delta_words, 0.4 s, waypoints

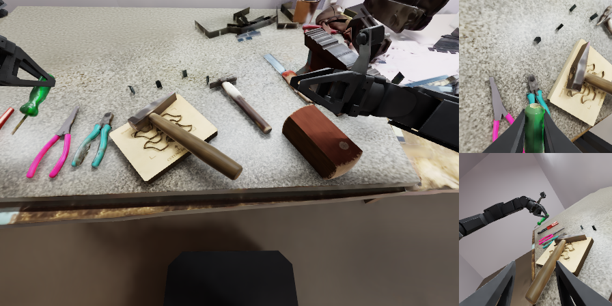R 131 246 285, -99 -14 7, -2 55 83, 45. L -358 284 323, 40 85 35, 91 -31 -27, 18. Base. Camera 431, 2 86 50, 100 -2 0

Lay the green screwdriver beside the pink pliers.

R right 0 tipaway 0 open 1 L left 129 down 45 away 9 tipnear 9 ccw 12 tipleft 19 close 13 B500500500
